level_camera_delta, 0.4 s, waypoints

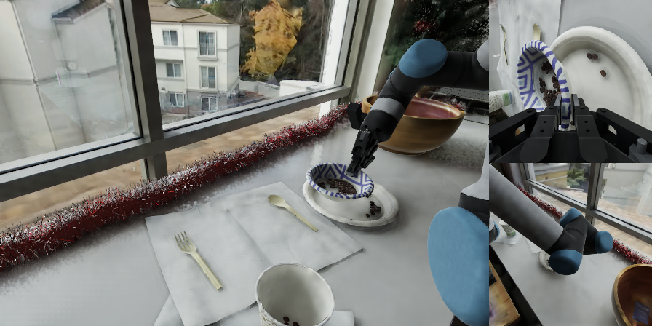R 278 322 598, -51 69 -51, 49 73 48, 11. Camera 393, 1 46 89, 100 -3 0

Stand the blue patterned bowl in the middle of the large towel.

R377495431501500500500
